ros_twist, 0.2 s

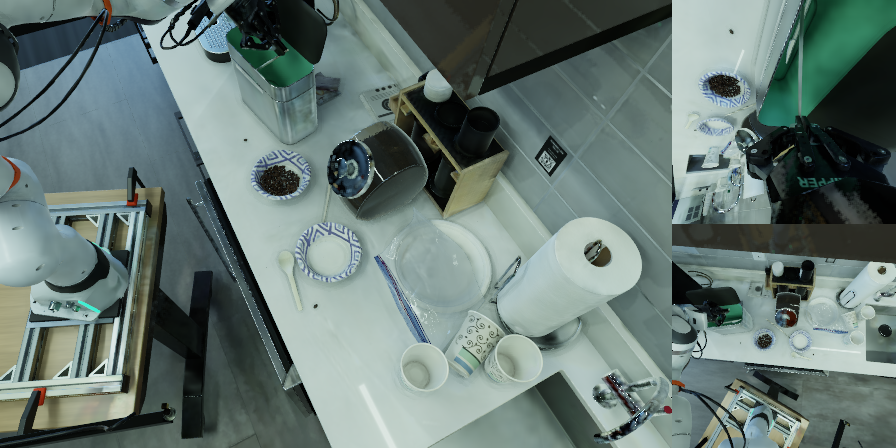R 469 430 254, 53 -9 -84, 49 85 21, 3. Camera 544 -410 988, 3 46 -89, 100 -6 0

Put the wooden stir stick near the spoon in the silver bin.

twist: {linear: {x: -0.005, y: 0.020, z: -0.051}, angular: {x: -0.15, y: -0.12, z: 0.01}}
gripper: {position: 0.000}
